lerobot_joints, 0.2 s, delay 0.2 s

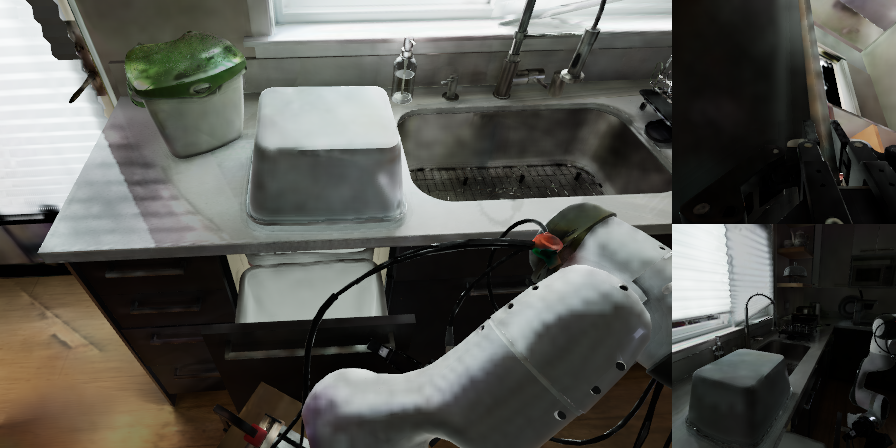R joints -32 52 4 -135 56 80 -122, 269 122 -75, -6 96 28, -44 -27 86, 15. Camera -118 -4 705, 60 33 -73, 48 -88 0
{"j1.pos": -32.1, "j2.pos": 51.8, "j3.pos": 3.6, "j4.pos": -134.7, "j5.pos": 55.6, "j6.pos": 80.0, "j7.pos": -122.5, "grip.pos": 17}

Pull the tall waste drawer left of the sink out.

{"j1.pos": -31.9, "j2.pos": 49.9, "j3.pos": 2.7, "j4.pos": -136.1, "j5.pos": 54.1, "j6.pos": 80.7, "j7.pos": -121.7, "grip.pos": 50}
